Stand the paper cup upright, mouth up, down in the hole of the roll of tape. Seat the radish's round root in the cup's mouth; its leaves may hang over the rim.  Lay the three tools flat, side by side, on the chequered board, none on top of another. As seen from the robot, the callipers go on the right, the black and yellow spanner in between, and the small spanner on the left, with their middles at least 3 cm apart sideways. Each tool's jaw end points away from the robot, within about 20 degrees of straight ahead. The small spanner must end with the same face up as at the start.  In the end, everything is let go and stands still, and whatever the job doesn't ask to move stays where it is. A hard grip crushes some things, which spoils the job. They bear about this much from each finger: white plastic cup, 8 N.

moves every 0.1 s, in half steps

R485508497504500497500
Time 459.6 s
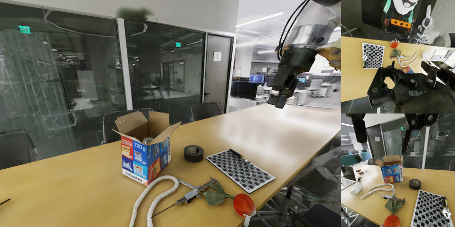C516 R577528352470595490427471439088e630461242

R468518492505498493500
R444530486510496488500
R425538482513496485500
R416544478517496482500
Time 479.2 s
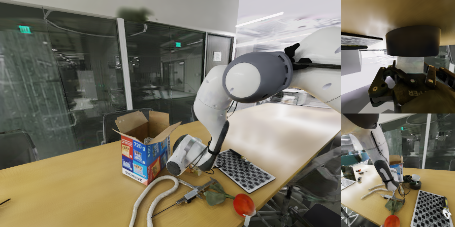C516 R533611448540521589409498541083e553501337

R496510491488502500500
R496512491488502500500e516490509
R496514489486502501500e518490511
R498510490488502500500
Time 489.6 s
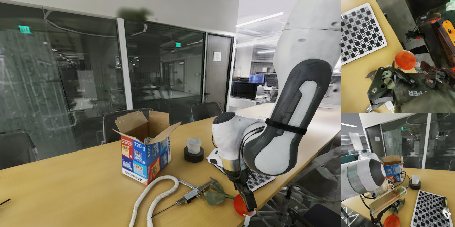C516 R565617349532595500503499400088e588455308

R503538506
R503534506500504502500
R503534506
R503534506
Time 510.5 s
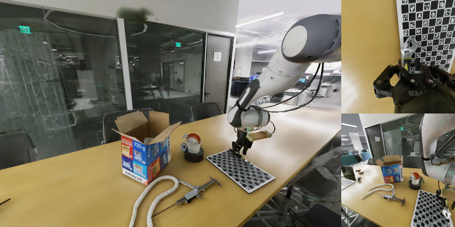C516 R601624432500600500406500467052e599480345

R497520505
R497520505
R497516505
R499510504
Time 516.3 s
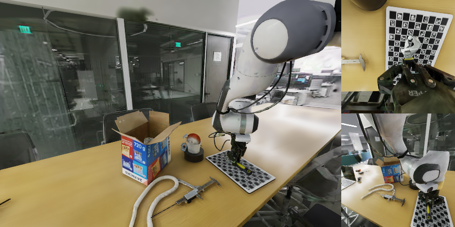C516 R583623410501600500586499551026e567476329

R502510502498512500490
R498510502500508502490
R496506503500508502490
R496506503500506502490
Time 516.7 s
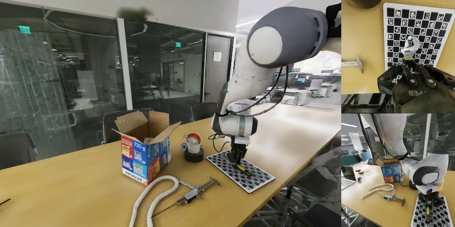C516 R584625410502600500587499549026e565478330

R499508504
R499508506
R502504508
R502498508
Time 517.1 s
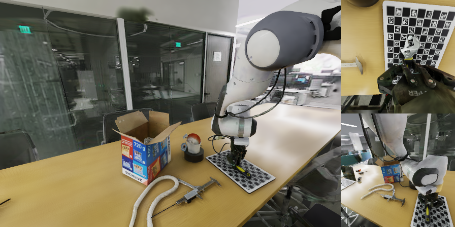C516 R583627410501600499587499549026e565479330

R502498508
R501498506
R501498506
R500498502
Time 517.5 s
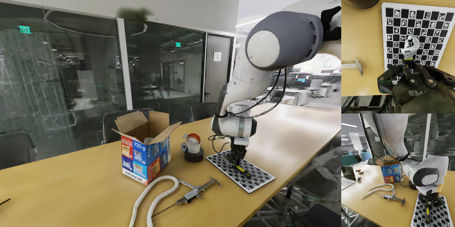C516 R583627411501600500588499548026e565479331

hold
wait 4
R500498498
R499498496
R499498496
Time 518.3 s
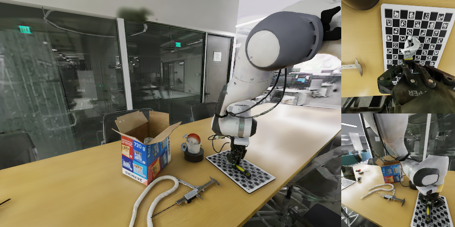C516 R584627411501600500588499547026e565479331

R499498496500500500518
R499498496500500500518
R499498496500500500518
R499498496498500500511
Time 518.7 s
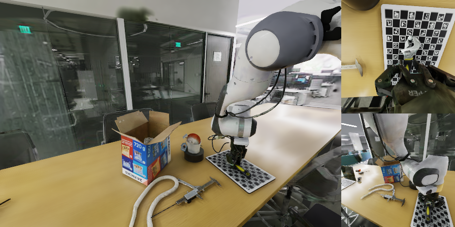C516 R583627411501600500588499547043e565479331

R501496496
R502496498
R502496498
R502498498
R502498498
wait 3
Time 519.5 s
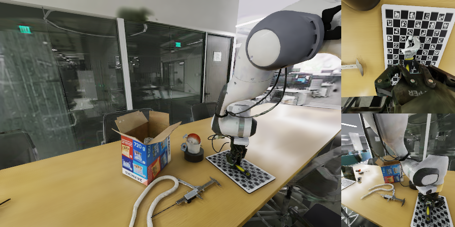C516 R583627411501600500588499547044e566479331

hold
hold
R502480500
R500464500
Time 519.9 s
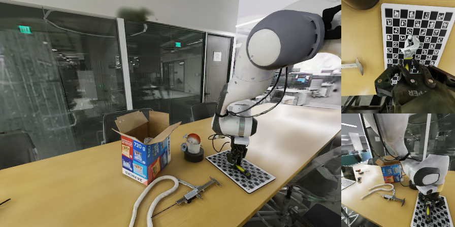C516 R584626410501600499588500547044e566478331

R498438500500492500500
R493418497500484500500
R486416489500470500500
R476422482500458502500
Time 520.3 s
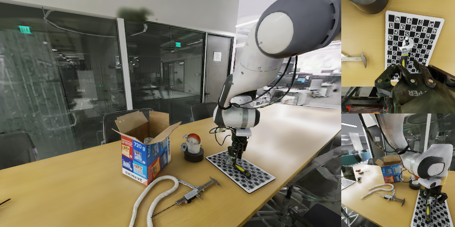C516 R585617412502600499585499553044e568473327

R459448467498448502500
R448468455498444502500
R438486445498442500500
R432494442498440500500
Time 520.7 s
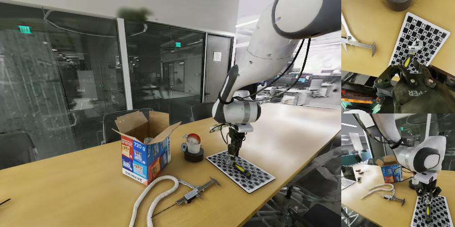C516 R577610406501600497567501575044e571466320

R428496445498438500500
R427496449500438500500
R430496453502438502500
R430496455502440502500
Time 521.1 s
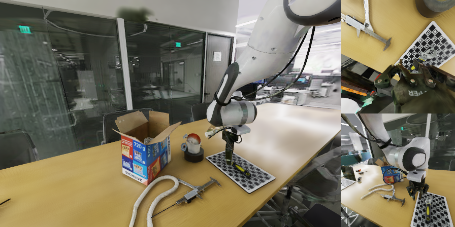C516 R567609398503600495542503591044e571464315

R433498458503440504500
R435498462505440503500
R438498465505438505500
R440498465505438505500
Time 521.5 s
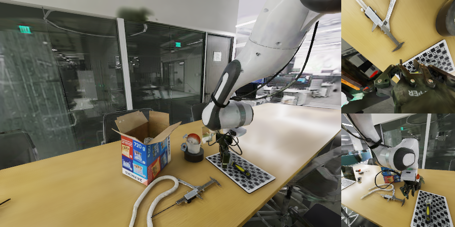C516 R558609391503600495514504599044e572462312

R440498465505438505500
R438500465505440505500
R438500465505440507500
R441502467505440507500
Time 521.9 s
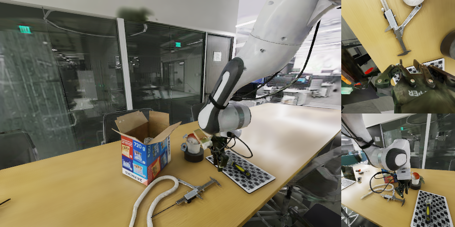C516 R549608386502600496484504599044e573460310

R457502478507456505500
R462502481507460503500
R466502484505464503500
R466502482505466503500
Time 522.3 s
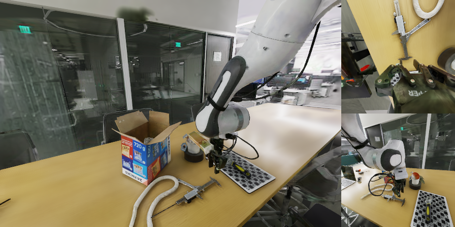C516 R544608382502600498466503594044e573459308

R469502486505470503500
R473504487505472503500
R475504489505476503500
R476504490505476503500
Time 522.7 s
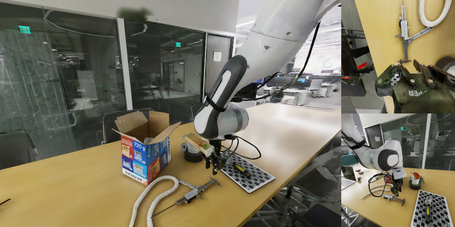C516 R541608380501600498455502589044e573459308

R478504490504478501500
R478504490502478502500
R482504493502484502500
R487504494502488502500
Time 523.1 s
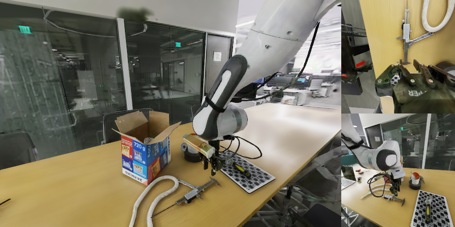C516 R539608379501600498449502586044e573459307

R491504498502492502500
R492504500504494501500
R492506500502494502500
R492506500502494502500
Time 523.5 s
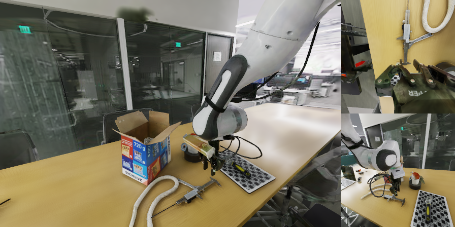C516 R538608379501600498447502585044e573459307

R494506499
R496506499
R498504500
R498504500
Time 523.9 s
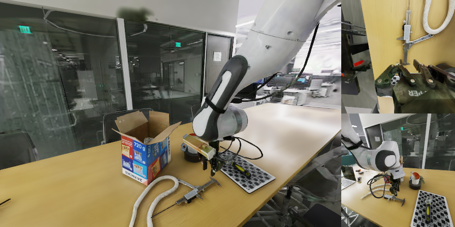C516 R538608379500600499446501584044e573459307

hold
hold
hold
hold
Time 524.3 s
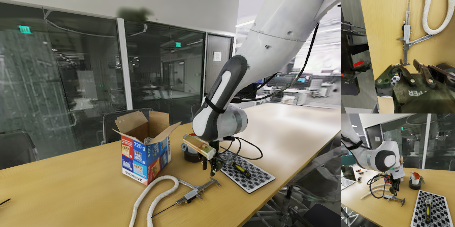C516 R538608379500600499446501584044e573459307

hold
hold
hold
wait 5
R498514502
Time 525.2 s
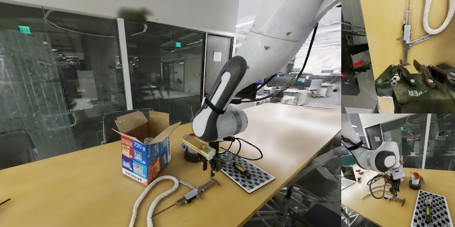C516 R538609379500600499446501584044e572459308

R496530503502502500500
R497552505
R497566505
R499558506
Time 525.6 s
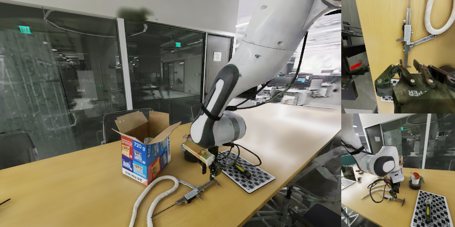C516 R537615378500600500447500584044e569462310

R502554510
R500546510500502500500
R498540511
R498534509
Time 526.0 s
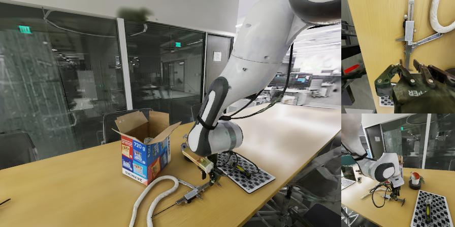C516 R537622379501600501447500585044e564466313

R500524508
R499520506
R499518506
R497518507
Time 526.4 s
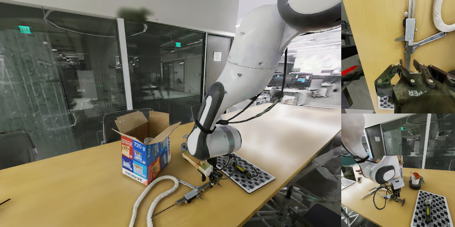C516 R537625379501600501447500585044e562469315

R497520507
R497520507500502502500
R499516504
R499510504
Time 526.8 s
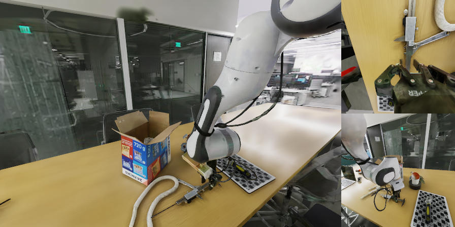C516 R537628379501600501448499585044e561470316

R499506504
R499502504
R499500504
hold
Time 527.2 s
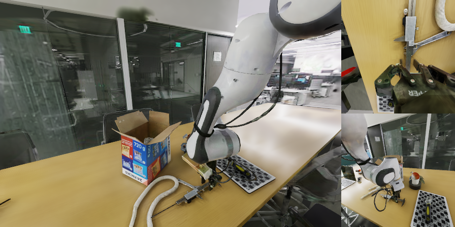C516 R537628379501600501448499585044e561471317

hold
hold
hold
hold
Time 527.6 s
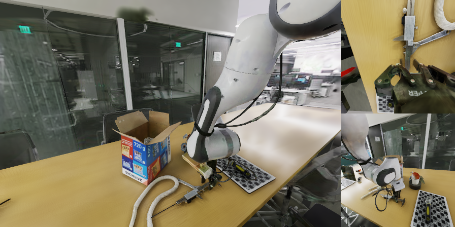C516 R537628380500600501448499585044e562471318

hold
hold
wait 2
R500498500500500500460
R500498500500500500460
